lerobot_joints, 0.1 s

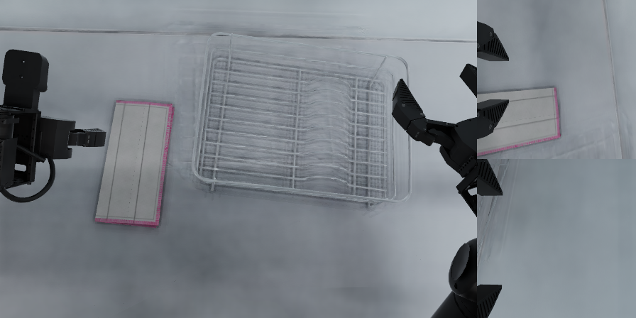R joints 4 -11 -35 -149 -8 68 41, 483 -353 268, 94 22 -27, 24 -97 2, 108. L joints -31 54 -26 -118 136 60 83, 432 206 111, 38 -9 -92, -16 -99 3, 52. Camera 148 -1 847, 31 -9 -95, -2 -100 9
{"right_j1.pos": 3.9, "right_j2.pos": -11.2, "right_j3.pos": -34.7, "right_j4.pos": -149.0, "right_j5.pos": -7.6, "right_j6.pos": 67.8, "right_j7.pos": 41.4, "right_grip.pos": 100, "left_j1.pos": -30.6, "left_j2.pos": 54.3, "left_j3.pos": -25.7, "left_j4.pos": -117.5, "left_j5.pos": 135.8, "left_j6.pos": 60.2, "left_j7.pos": 82.6, "left_grip.pos": 49}

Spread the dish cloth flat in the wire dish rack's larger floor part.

{"right_j1.pos": 3.9, "right_j2.pos": -11.2, "right_j3.pos": -34.7, "right_j4.pos": -149.0, "right_j5.pos": -7.6, "right_j6.pos": 67.8, "right_j7.pos": 41.4, "right_grip.pos": 100, "left_j1.pos": -38.0, "left_j2.pos": 51.2, "left_j3.pos": -36.9, "left_j4.pos": -115.7, "left_j5.pos": 142.0, "left_j6.pos": 54.4, "left_j7.pos": 90.0, "left_grip.pos": 40}
